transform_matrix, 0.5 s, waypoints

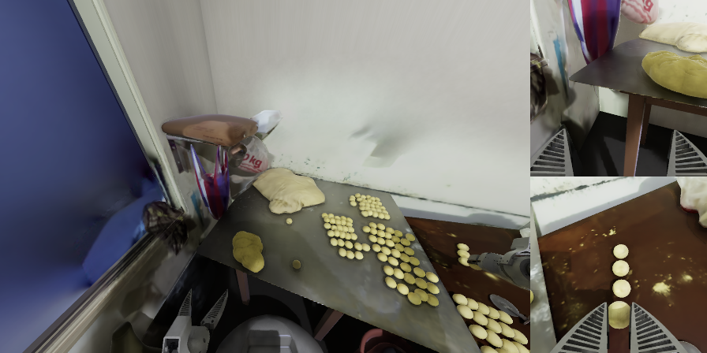R 337 -767 77, 47 -47 -75, -71 -70 -1, 26. L 274 228 -1, 91 -2 -42, -1 -100 1, 119. Base. Camera 52 26 647, 84 0 -54, 0 -100 0
right matrix: 0.521 -0.715 0.466 0.337 -0.540 -0.699 -0.468 -0.767 0.660 -0.007 -0.751 0.077; gripper: 0.026
left matrix: 0.417 -0.014 0.909 0.274 0.008 -1.000 -0.019 0.228 0.909 0.015 -0.417 -0.001; gripper: 0.119
base: 0.000 0.000 0.000

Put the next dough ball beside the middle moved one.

right matrix: 0.521 -0.715 0.466 0.337 -0.540 -0.699 -0.468 -0.769 0.660 -0.007 -0.751 0.065; gripper: 0.024
left matrix: 0.416 -0.014 0.909 0.273 0.006 -1.000 -0.018 0.228 0.909 0.013 -0.416 -0.001
base: -0.001 0.000 -0.001
